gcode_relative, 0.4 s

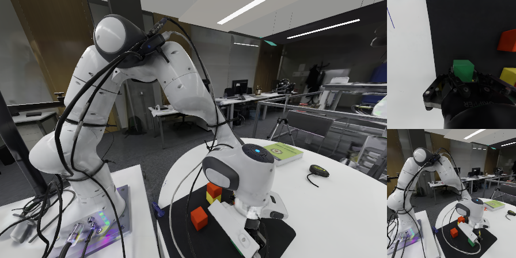R 421 -341 40, 0 0 -100, -7 100 0, 50. Camera 174 -492 540, 42 83 -37, 88 -46 -3

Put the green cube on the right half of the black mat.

G91 G1 X-0.2 Y-0.1 Z-7.0 A-0.1 B0.4 C-0.1 S69.9
